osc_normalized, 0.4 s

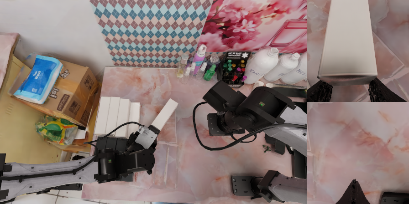R 190 -207 164, 3 0 -100, 6 -100 0, 0. L 175 23 86, 66 -42 -62, -55 -83 -1, 41. Camera 63 2 728, 36 2 -93, 3 -100 -1

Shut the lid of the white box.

[0.000, 0.000, 0.000, 0.000, 0.000, 0.000, 1.00, -0.061, 0.142, 0.009, -0.008, -0.010, 0.462, 0.19]
